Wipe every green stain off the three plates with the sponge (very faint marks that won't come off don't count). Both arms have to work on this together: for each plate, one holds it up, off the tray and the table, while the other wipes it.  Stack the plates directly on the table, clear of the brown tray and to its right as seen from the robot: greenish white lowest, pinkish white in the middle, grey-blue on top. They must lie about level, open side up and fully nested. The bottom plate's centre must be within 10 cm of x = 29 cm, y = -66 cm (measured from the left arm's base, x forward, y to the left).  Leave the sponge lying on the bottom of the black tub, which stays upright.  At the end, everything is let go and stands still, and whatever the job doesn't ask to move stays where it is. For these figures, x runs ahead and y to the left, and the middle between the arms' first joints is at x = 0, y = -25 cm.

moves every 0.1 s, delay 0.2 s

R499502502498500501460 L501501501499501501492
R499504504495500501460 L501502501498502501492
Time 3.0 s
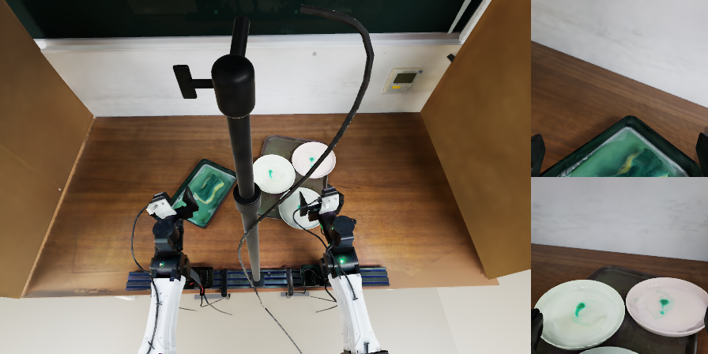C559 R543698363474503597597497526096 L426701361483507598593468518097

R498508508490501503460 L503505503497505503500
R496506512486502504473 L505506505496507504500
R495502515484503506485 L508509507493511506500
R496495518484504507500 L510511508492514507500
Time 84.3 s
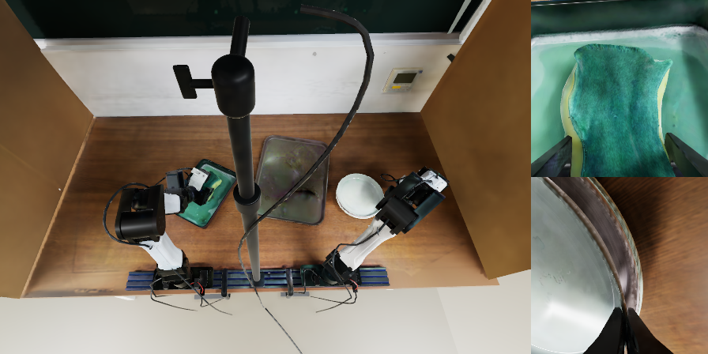C559 R614739363470594517582534453003 L442743386537566565586502448057

L502503496
L501502497
L501501498
L501501499
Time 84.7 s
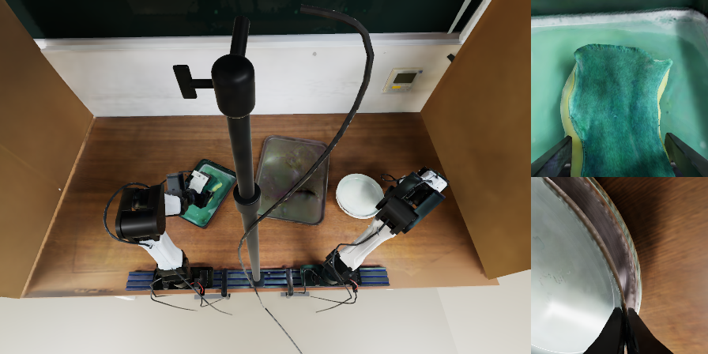C559 R614739362470594517582534453003 L442744384538568563586501448056

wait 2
R500500500500500500540 L501500499500500499529
R500499500500500500540 L501500499500500499529
R500499500500500500531 L501500500500500500515
R500499500500500500508 L500498502
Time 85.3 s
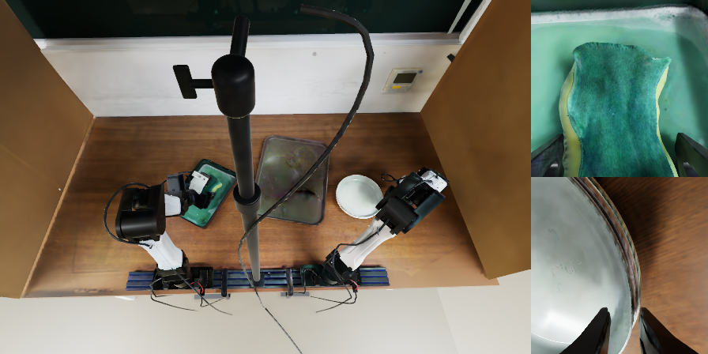C559 R614739362470594517582534453042 L442745383538568563586500448084

L500498502
L499498502
L499499502
L499498502
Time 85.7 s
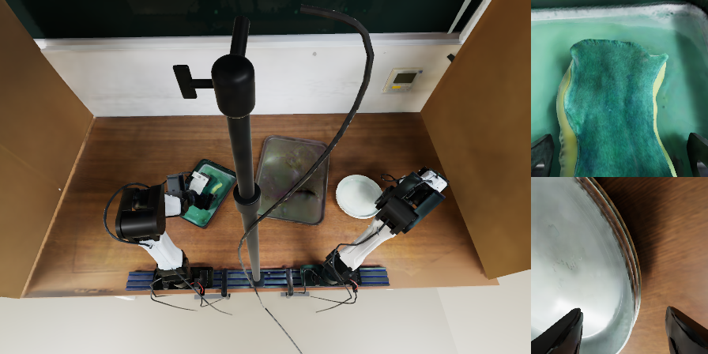C559 R614739362470594517582534453049 L443745383538568563586500448085

R500496500 L499497502
R501493500 L500496502
R502484501 L500488502
R504476501 L499480503
R508465503502500497500 L498464505503500500500
R510457504503500496500 L498452508505500501500
R514451501504499495500 L498445503507500501500
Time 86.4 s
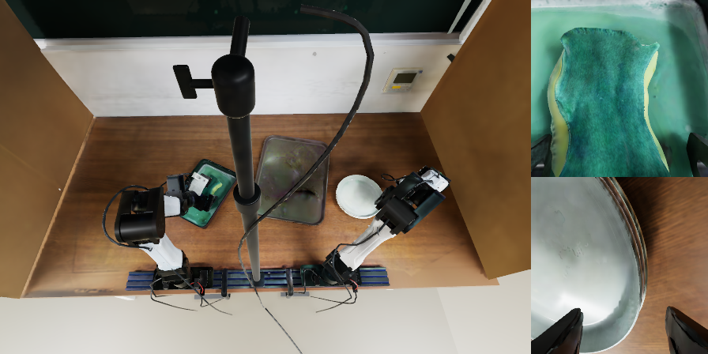C559 R612736361467593514580536452049 L443744381538571559586497448085

R517447498505499494500 L499444496508500501500
R519450494506499493500 L499449487507500501500
R519455492505499493500 L499453482506500501500
R515465494504498493500 L498463487506500501500
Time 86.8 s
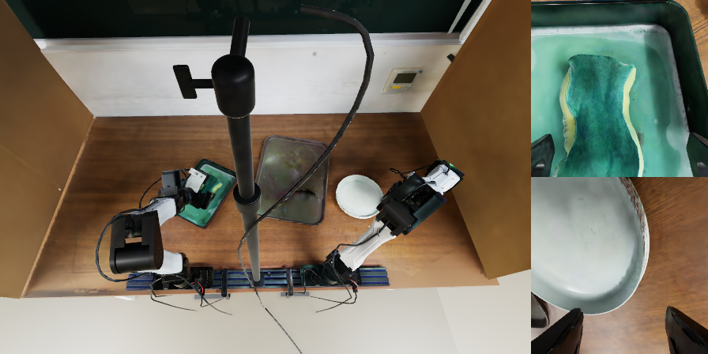C559 R615725359465593513579537451049 L443731377539571559585497448085

R512472496504498493500 L498471494506500501500
R507479498503498494500 L498481500505500500500
R506482500503498494500 L497486503504500500500
R505484501503499494500 L497488504504501500500
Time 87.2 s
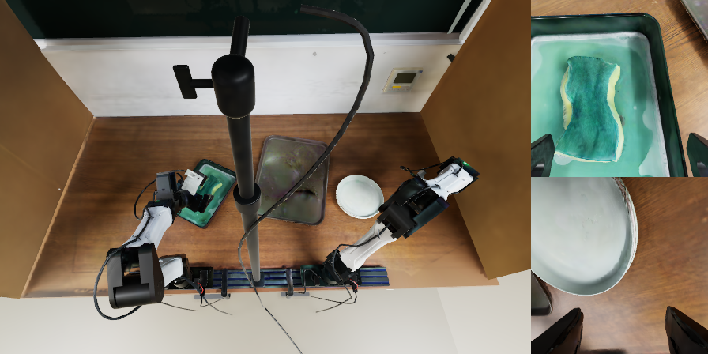C559 R618718357466593515579537452049 L444722371538570561586498448085

R504484501503499494500 L498489504504501501500
R504485501503499494500 L498489504504501501500
R504485501503499495500 L498489504503501501500
R504486501502500495500 L498490504503501501500
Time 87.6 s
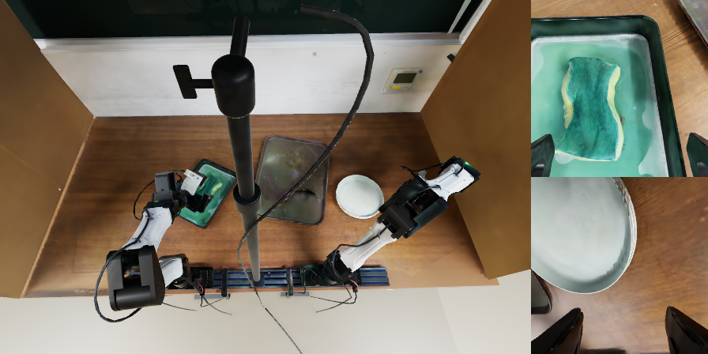C559 R618718357466593515580537452049 L443722371538569561586498449085

R503491501501500497500 L499492504503500501500
R501497500 L499495502
L499498501
hold
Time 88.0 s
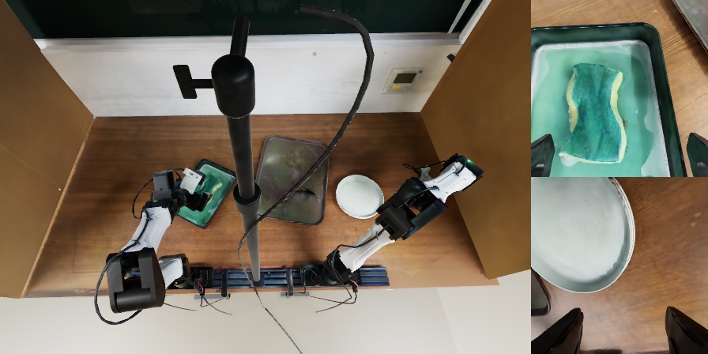C559 R620714357471594517582534454049 L443720371538568563586499448085

hold
hold
hold
hold
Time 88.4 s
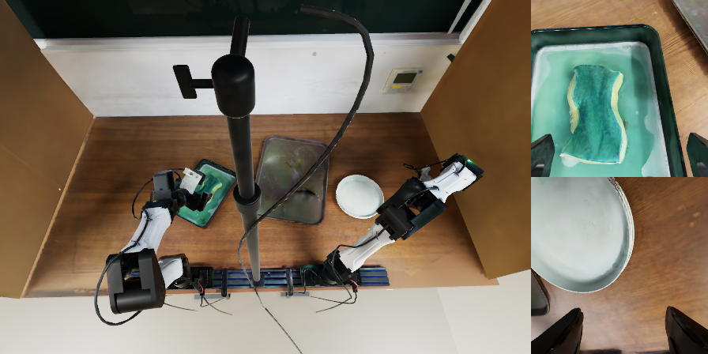C559 R620714357471594517582534454049 L443720371538568563586500448085

hold
hold
hold
hold
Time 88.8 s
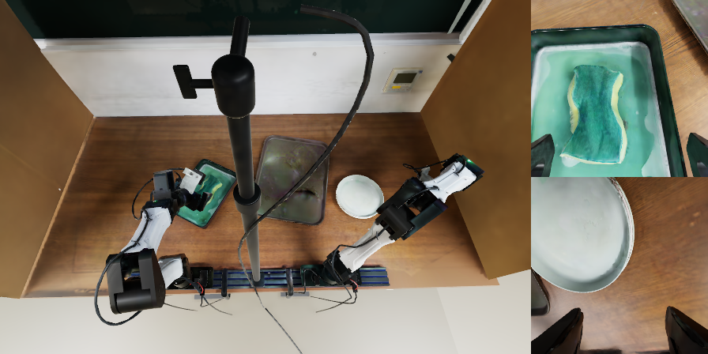C559 R620714357471594517582534454049 L443720371538568563586500448085

hold
hold
hold
hold
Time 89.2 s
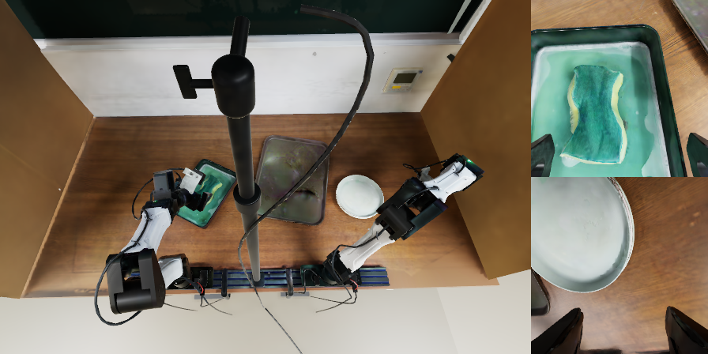C559 R620714357471594517582534454049 L443720371538568563586500448085

done
